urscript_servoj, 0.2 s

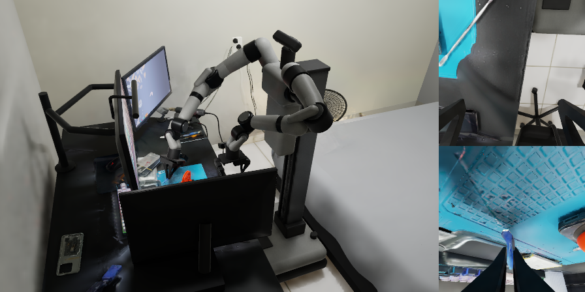R joints -57 13 -76 -58 -113 -32 1, 539 -9 35, 37 34 -87, -65 76 1, 6. L joints -54 74 -74 -141 -6 58 -56, 310 187 135, 1 1 -100, -100 -3 -1, 89. Camera 765 1258 1070, -29 -77 -56, -94 35 0
servoj([-0.9944, 0.2196, -1.3241, -1.0103, -1.9642, -0.5562, 0.0261]) # right
rq_move(238) # right
servoj([-0.9407, 1.2832, -1.2878, -2.4542, -0.0968, 1.0183, -0.9842]) # left
rq_move(2) # left

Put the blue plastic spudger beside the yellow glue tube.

servoj([-1.0046, 0.2278, -1.3269, -1.0266, -1.9474, -0.5684, -0.0004]) # right
rq_move(255) # right
